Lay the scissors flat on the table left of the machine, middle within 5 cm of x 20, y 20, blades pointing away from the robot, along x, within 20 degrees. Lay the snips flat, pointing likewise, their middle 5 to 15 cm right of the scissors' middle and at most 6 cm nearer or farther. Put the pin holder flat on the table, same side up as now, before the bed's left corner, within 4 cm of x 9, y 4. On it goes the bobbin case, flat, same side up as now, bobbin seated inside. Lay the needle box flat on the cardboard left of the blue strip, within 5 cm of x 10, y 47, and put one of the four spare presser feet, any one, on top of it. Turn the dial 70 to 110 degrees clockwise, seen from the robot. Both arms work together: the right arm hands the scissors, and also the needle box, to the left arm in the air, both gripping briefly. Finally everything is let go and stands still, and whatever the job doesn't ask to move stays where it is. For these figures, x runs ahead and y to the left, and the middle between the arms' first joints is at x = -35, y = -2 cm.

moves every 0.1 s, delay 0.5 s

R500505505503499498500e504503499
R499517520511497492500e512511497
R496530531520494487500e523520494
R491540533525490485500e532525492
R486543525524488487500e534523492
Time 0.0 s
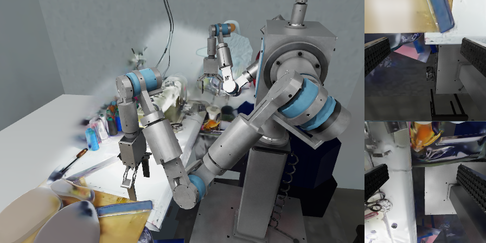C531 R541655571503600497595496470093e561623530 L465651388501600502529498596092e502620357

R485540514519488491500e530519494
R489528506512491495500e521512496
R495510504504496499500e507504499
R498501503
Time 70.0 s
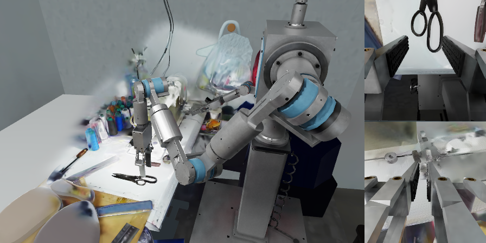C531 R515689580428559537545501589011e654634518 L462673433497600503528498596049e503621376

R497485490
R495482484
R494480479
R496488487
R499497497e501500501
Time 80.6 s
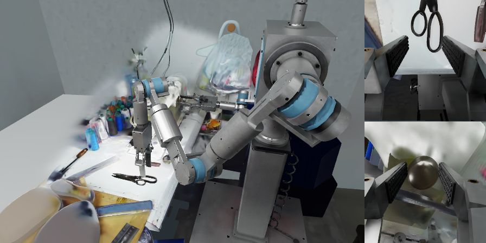C531 R493660573404500529527471592047e646634510 L462673433497600503528498596049e503621376

R501501501478500506500e500500500
R501501501477500507500e499500500
R501501502477500507500e499500500
R500501502478500506500e499500500
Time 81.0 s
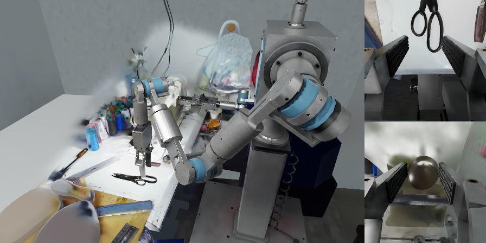C531 R494660573404500529529499596046e645634510 L462673433497600503528498596049e503621376

R500501501479500506500e499500500
R501501501480500506500e500500500
R501501501481500506500e500500500
R500501501483500505500e499500500
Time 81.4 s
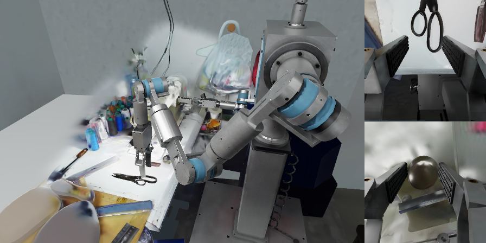C531 R494660573404500529527535590046e645634510 L462673433497600503528498596049e503621376

R500500501484500504500e500500500
R501501501487500503500e500500500
R500501501490500503500e500500500
R500500500493500502500e499500500
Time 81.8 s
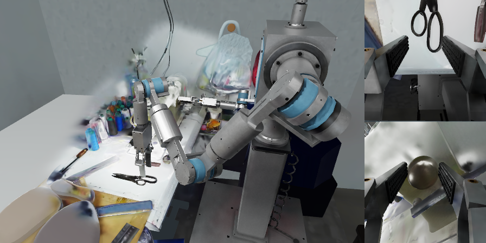C531 R494660574404499529521567571046e645634510 L462673433497600503528498596049e503621376

R500500500496500501500e500500500
Re500500500
hold
hold
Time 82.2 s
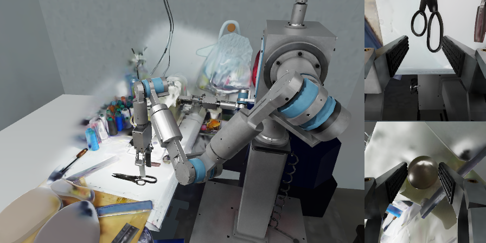C531 R494660574404500528516582555046e645634510 L462673433497600503528498596049e503621376

hold
hold
R500500500500500500514
R500500500500500500509
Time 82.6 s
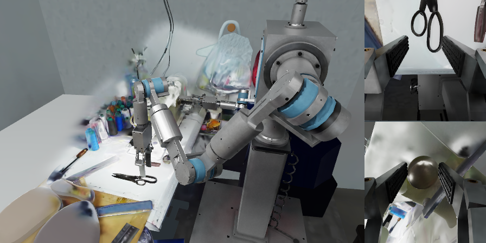C531 R494660574404500528516584552046e644634509 L462673433497600503528498596049e503621376

R500500500500500500505
hold
hold
hold
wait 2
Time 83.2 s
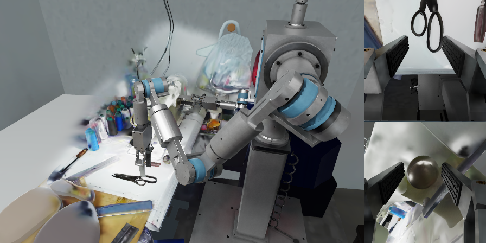C531 R494660574404500528516584552055e645633509 L462673433497600503528498596049e503621376

hold
hold
R515500495e513493496
R543498487e536479490
R548497486e541475490
R525499493e521486495
R506501498
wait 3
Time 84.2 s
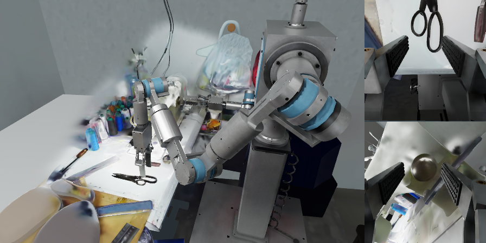C531 R505660571404500529516584553055e652630507 L462673433497600503528498596049e503621376

L504503512503504501500e504504501
L514508542509514503500e512511505
L529511573516524504500e520517510
L541506588520528505500e526520512
L541499579519525505500e524518511
L531496554514516503500e517512507
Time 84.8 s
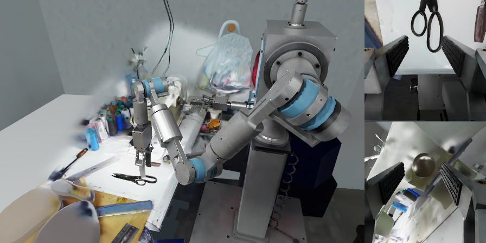C531 R509660570404500529516584552055e656627506 L461673435497600505530496595049e504622377

L512498520505505501500e507505502
L503500504
hold
hold
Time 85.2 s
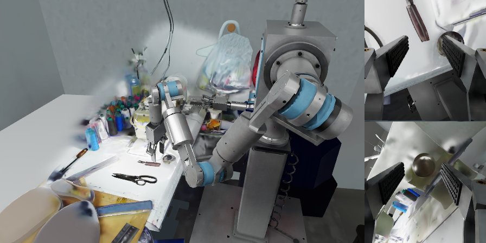C531 R509660570404500529516584552055e656627506 L474675463496596529561480577049e510627380

hold
L500502504501502501500e502502498
L502508515504508505500e508507496
L505514528508514511500e515512493
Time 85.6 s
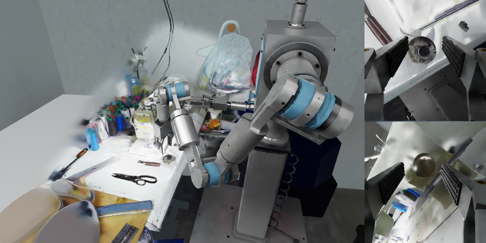C531 R509660570404500529516584552055e656627506 L480675473497593537568475569049e514630381

L510516537510518515500e520516490
L515516541511521517500e523516489
L519512542512522518500e524516489
L522508538511520517500e523514490
L520504529508515514500e518510492
L515501518505509509500e511506495
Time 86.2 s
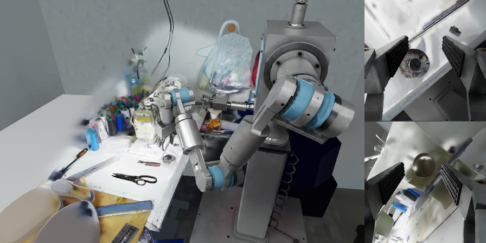C531 R509660570404500529516584552055e656627506 L482679485492587548584480551049e520634379

L506500507502504503500e505503498
hold
hold
hold
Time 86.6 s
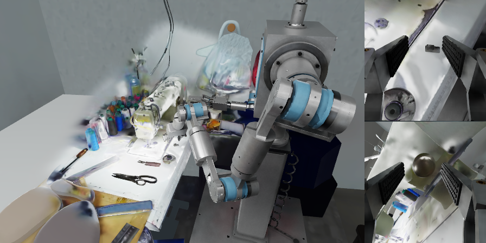C531 R509660570404500529516584552055e656627506 L489681499488577563597495524049e527639375

hold
L500504499
L500508498
L500510497
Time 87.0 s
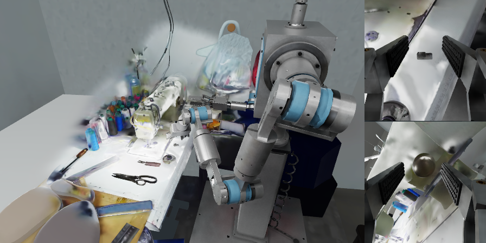C531 R509660570404500529516584552055e656627506 L491682502488574566598500518049e530640374

L500510497e510504499
L500509498501501500500e511504500
L501510497
L500506499500500499460
L500502500500500500460
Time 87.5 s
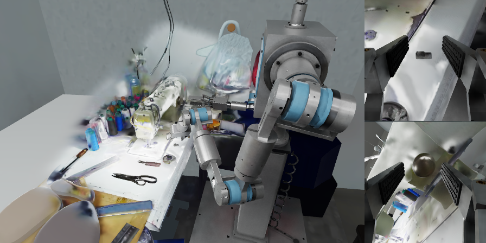C531 R509660570404500529516584552055e656627506 L492683502488574566598500518049e531641374

L500500500500500500465
L501500500500500500474
L500500500500500500474
L500500500500500500474
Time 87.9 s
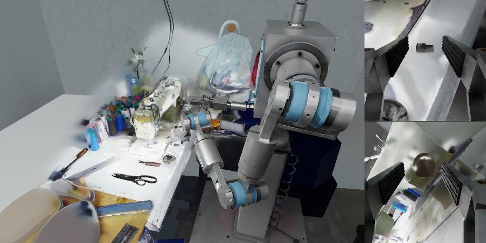C531 R509660570404500529516584552055e656627506 L492688500489574566598499517036e534642373

L500494499
L500489499
L503484487
L506480474
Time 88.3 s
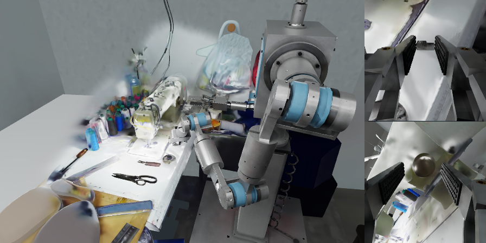C531 R509660570404500529516584552055e656627506 L492688501489574566598500517027e534642373

L508478468
L510479466e510504481
L506489479e509503491
L502498494
hold
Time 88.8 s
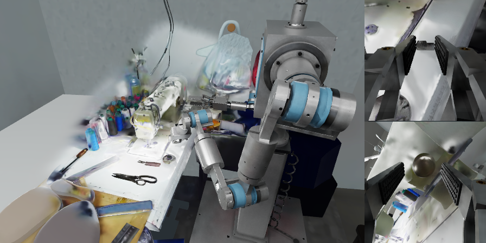C531 R509660570404500529516584552055e656627506 L493681495488574567599500517027e534642370

hold
hold
L495500499500498500490e500500501
L483500494500493500490e503501503
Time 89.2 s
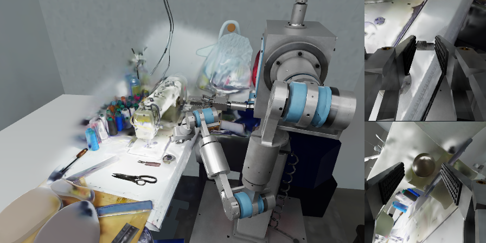C531 R509660570404500529516584552055e656627506 L496676487489573567599499517027e536643364

L467499487499486499490e508502505
L454499478499479499490e511503508
L445499467500473499490e516504508
L438501453500468498490e520505509
L437503441500464498490e521504512
L440504427500461498490e523504513
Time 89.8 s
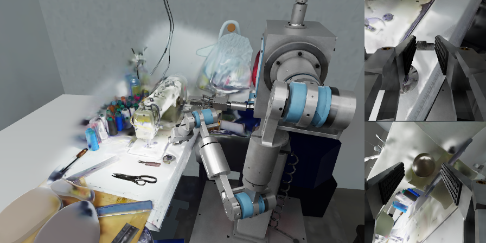C531 R509660570404500529516584552055e656627506 L488676484482574565596499528027e538644365

L449506415500459498490e524503513
L460508404500458498490e525502513
L473509397499458499490e525501514
L487508398498460499490e523500514
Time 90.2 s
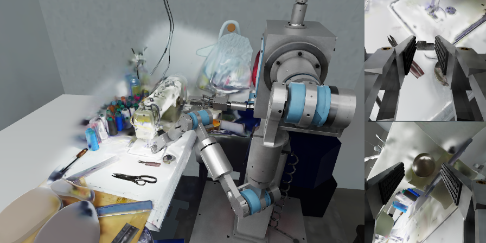C531 R509660570404500529516584552055e656627506 L465676468459575552577497564027e544645368

L499507399498461500490e522499514
L509505406498464501490e522498512
L516503420496471501490e518498510
L519502435496476501490e515498508
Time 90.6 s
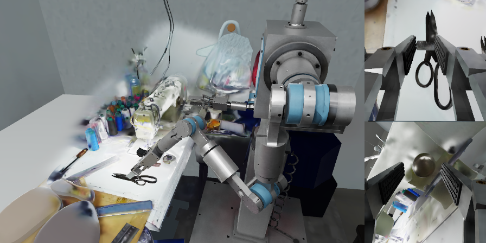C531 R509660570404500529516584552055e656627506 L442679425437576514516495599027e556646374

L516500454498483501490e511498506
L511500473498490501490e507499504
L504500491499496501490e503500501
L501500498
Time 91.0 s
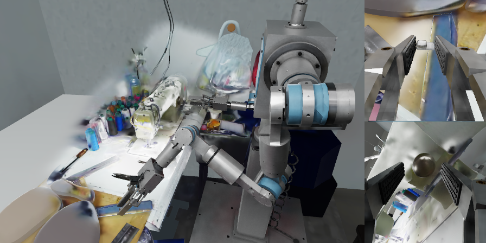C531 R509660570404500529516584552055e656627506 L443681389438576481469497595027e563646379

hold
hold
hold
L500504500
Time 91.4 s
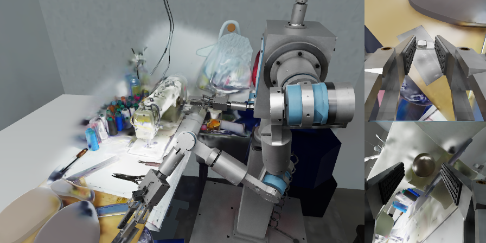C531 R509660570404500529516584552055e656627506 L448681371442574465448500586027e568645381

L500508500
L500510500e492505476
L500510500500501499490e489506469
L500505499499501499516
L499500499500500500516
L500500499500500500514
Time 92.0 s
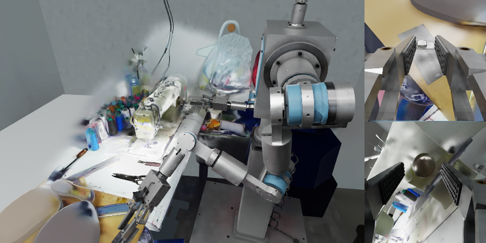C531 R509660570404500529516584552055e656627506 L448683372442574465448499585027e568646379

hold
hold
hold
hold
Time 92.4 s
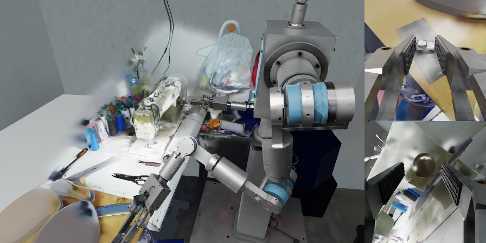C531 R509660570404500529516584552055e656627506 L448686371443574465448500586038e566647373

L500490501
L500479501
L508466505500500500509e482501493
L516457509500500500509e479501493
L510474507500501500506
L502493502
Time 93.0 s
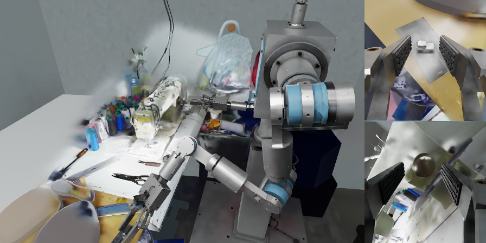C531 R509660570404500529516584552055e656627506 L449685371443575465448501586041e565647373

hold
hold
hold
hold
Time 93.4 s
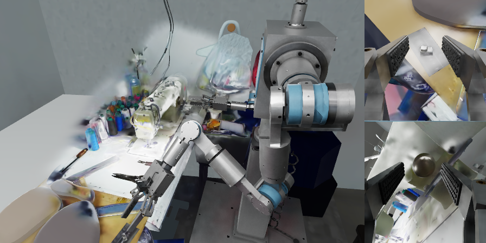C531 R509660570404500529516584552055e656627506 L452672373443575465448500586048e560647372

hold
hold
hold
hold
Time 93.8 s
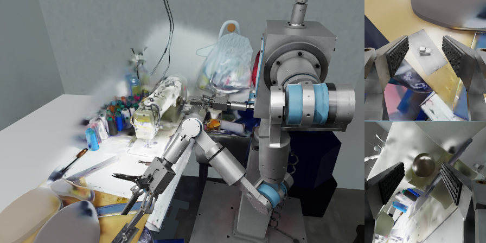C531 R509660570404500529516584552055e656627506 L453670374443575466449500586049e559647372

hold
hold
hold
hold
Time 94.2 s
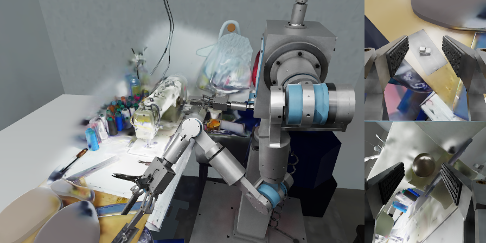C531 R509660570404500529516584552055e656627506 L453670374443575466449500586049e559647372

done
